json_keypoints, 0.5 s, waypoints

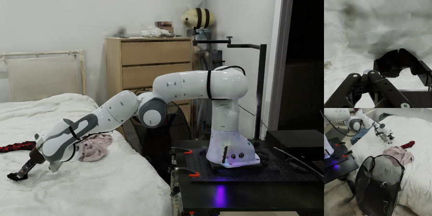R 901 -44 81, 71 4 -71, 0 100 5, 60. Camera 304 1091 712, -3 -96 -27, -100 4 0
{"arm": {"points": [815.8, -48.5, 166.3, 900.5, -84.0, 79.4, 900.6, -4.3, 83.4]}}

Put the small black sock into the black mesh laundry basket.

{"arm": {"points": [810.9, -45.5, 165.2, 894.4, -50.9, 78.6, 894.4, -31.0, 79.6]}}
